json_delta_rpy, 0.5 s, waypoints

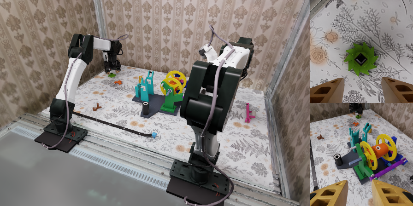R 266 -204 274, 42 79 -45, 89 -46 1, 27. L 552 408 44, 33 35 -88, 71 -71 -1, 45. Camera -405 -304 598, 76 31 -58, 38 -92 0

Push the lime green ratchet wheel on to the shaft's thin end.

{"right": {"rotation": {"roll": 0.0, "pitch": 0.0, "yaw": 0.1}, "grip": 0.30}, "left": {"position": {"x": 15.0, "y": 12.1, "z": -5.2}, "rotation": {"roll": 0.6, "pitch": -2.6, "yaw": -0.3}, "grip": 0.47}}
